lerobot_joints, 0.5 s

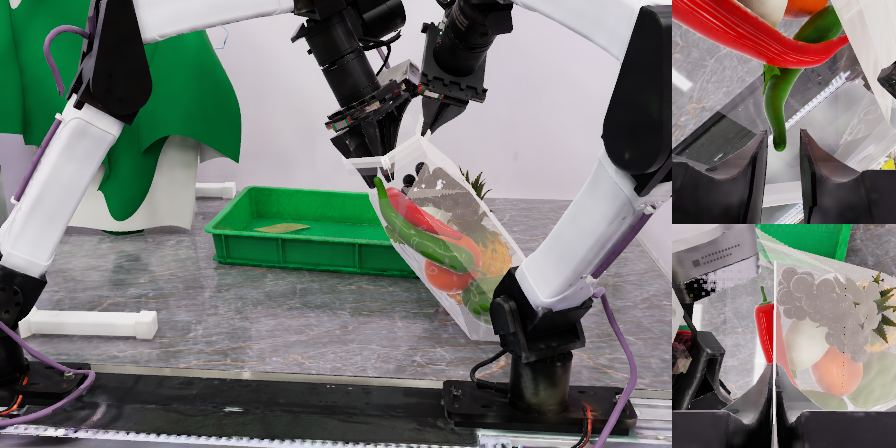R joints 29 57 72 -60 7 28, 220 -183 275, 68 25 -69, 10 -96 -26, 1. L joints -59 124 132 -77 18 -35, 176 -125 221, -8 -47 -88, -45 -77 45, 19. Camera -733 -149 489, 93 8 -35, 9 -100 0
{"right_j1.pos": 29.2, "right_j2.pos": 57.0, "right_j3.pos": 72.2, "right_j4.pos": -59.7, "right_j5.pos": 7.1, "right_j6.pos": 27.7, "right_grip.pos": 2, "left_j1.pos": -58.9, "left_j2.pos": 123.5, "left_j3.pos": 132.2, "left_j4.pos": -76.5, "left_j5.pos": 17.9, "left_j6.pos": -34.7, "left_grip.pos": 23}

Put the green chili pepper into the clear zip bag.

{"right_j1.pos": 29.2, "right_j2.pos": 57.0, "right_j3.pos": 72.2, "right_j4.pos": -59.7, "right_j5.pos": 7.0, "right_j6.pos": 27.7, "right_grip.pos": 0, "left_j1.pos": -59.4, "left_j2.pos": 123.9, "left_j3.pos": 130.1, "left_j4.pos": -75.1, "left_j5.pos": 17.3, "left_j6.pos": -35.8, "left_grip.pos": 12}
